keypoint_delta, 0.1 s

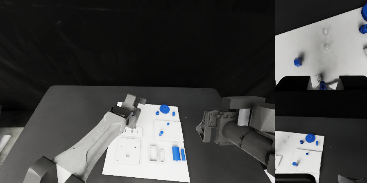R 275 399 159, -5 66 75, 100 0 6, 73. L -9 595 256, 20 88 44, 92 -1 -40, 10. Camera 632, 3 77 63, 100 -4 0

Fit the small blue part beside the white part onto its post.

R500500500 L496488503493496511511496503
